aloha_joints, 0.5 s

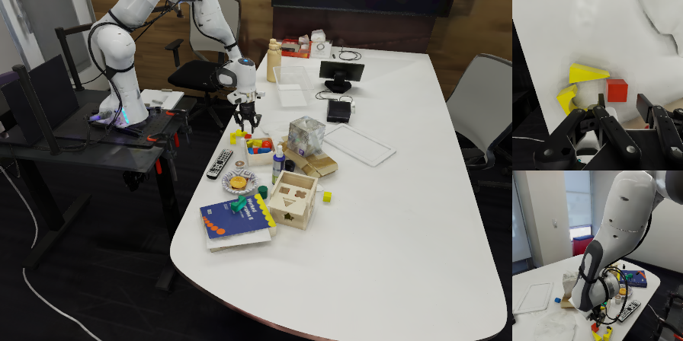R joints 47 49 -20 -122 52 162 81, 488 172 60, 1 0 -100, 99 -17 1, 48. Camera 752 -1228 955, -12 77 -63, 99 16 0
[0.820, 0.853, -0.354, -2.124, 0.905, 2.824, 1.421, 0.55]

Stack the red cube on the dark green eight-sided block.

[0.800, 0.891, -0.332, -2.090, 0.912, 2.828, 1.413, 0.55]
